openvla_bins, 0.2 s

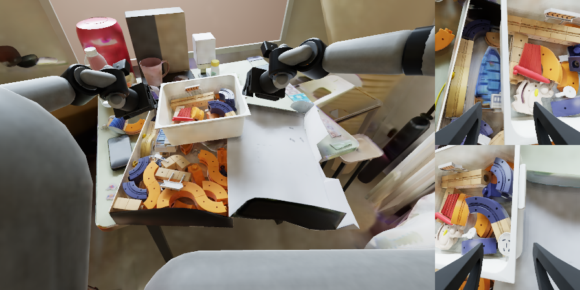R 103 -155 640, -33 7 94, 94 9 33, 49. L -209 -113 644, 22 3 98, 93 -30 -20, 49. Base. Camera 608, 1 -70 -71

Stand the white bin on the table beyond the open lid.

128 128 128 128 128 128 138 128 128 128 128 128 128 139 136 127 129
